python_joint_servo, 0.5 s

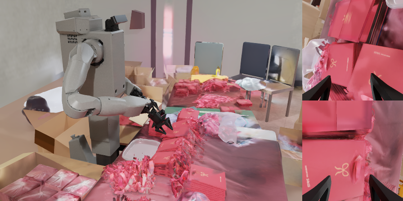R joints -41 -60 74 116 6 -43 21, 530 -166 164, 61 23 -76, 78 -1 63, 53. L joints -29 38 -26 -130 -42 28 9, 361 101 155, 82 -35 -45, -56 -31 -77, 54. Camera 952 -1661 925, -31 89 -34, 94 34 0
right.servo_j([-0.723, -1.046, 1.293, 2.027, 0.100, -0.745, 0.368])
right.gripper.move(0.053)
left.servo_j([-0.507, 0.667, -0.458, -2.271, -0.725, 0.490, 0.166])
left.gripper.move(0.054)

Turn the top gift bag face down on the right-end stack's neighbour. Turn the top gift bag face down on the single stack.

right.servo_j([-0.570, -1.079, 1.274, 2.047, 0.224, -0.738, 0.116])
left.servo_j([-0.425, 0.737, -0.565, -2.258, -0.888, 0.505, 0.257])
